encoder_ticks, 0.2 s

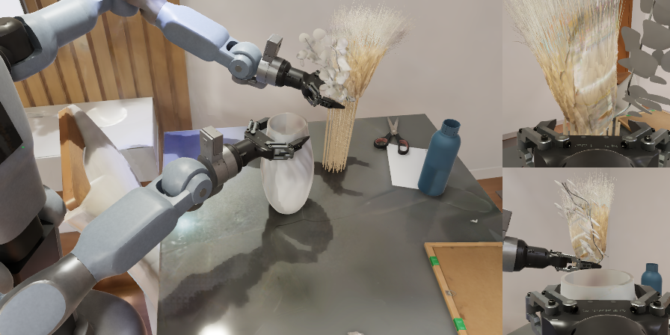R joints -10 86 -36 79 45 -6 11, 608 306 235, 62 79 0, 79 -62 0, 98. L joints 139 20 -84 -77 -99 -15 6, 728 467 233, 97 -17 -18, -17 -98 0, 102. Camera 710 -535 816, -18 75 -64, 97 22 -2
1929,3022,1641,2947,2556,1976,2173,98,3626,2274,1090,1174,921,1879,2118,102

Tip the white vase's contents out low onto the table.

1942,3017,1624,2946,2575,1985,2181,80,3620,2264,1089,1164,929,1876,2116,103
